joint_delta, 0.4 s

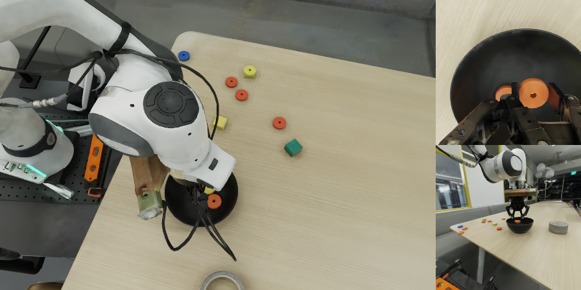R joints -4 -4 -10 -141 2 138 -37, 463 -114 69, 1 2 -100, -36 93 1, 36. Camera 536 -342 731, -4 46 -89, 100 9 0

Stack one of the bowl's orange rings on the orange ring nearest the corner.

R542386584449481431647464
